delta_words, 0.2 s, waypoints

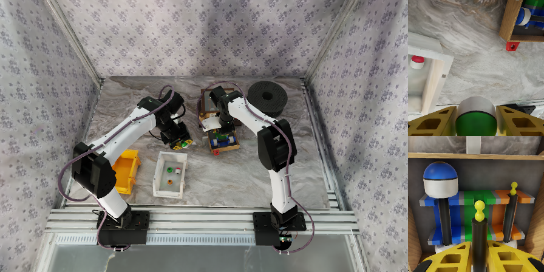R 83 870 516, -4 99 9, -22 -10 97, 10. L -79 776 398, 39 92 -7, 88 -35 34, 29. Camera 952, 0 87 49, 100 0 0

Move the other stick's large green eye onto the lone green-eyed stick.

R left 4 up 36 away 18 tipaway 14 ccw 2 tipleft 6 close 10 L right 20 up 5 away 15 tipaway 2 ccw 2 tipright 6 close 10
